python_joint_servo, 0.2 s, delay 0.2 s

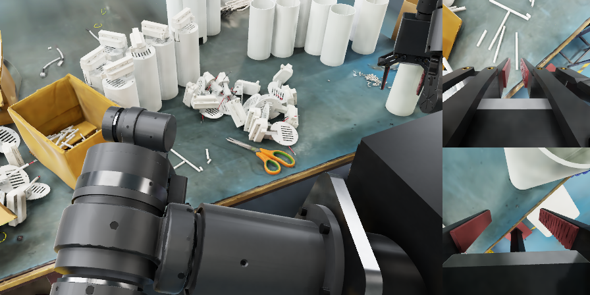R joints -56 90 145 -113 -21 141 4, 444 -440 119, -4 0 -100, -69 -72 3, 86. L joints 63 102 -86 -118 -9 113 4, 421 267 56, 30 -26 -92, -68 -73 -1, 20. Camera -212 421 817, 65 -30 -69, -42 -91 0
right.servo_j([-0.984, 1.576, 2.530, -1.968, -0.368, 2.466, 0.065])
right.gripper.move(0.086)
left.servo_j([1.095, 1.774, -1.504, -2.053, -0.165, 1.973, 0.074])
left.gripper.move(0.020)

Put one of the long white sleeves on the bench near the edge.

left.servo_j([1.115, 1.784, -1.492, -2.008, -0.150, 1.911, 0.079])
left.gripper.move(0.022)
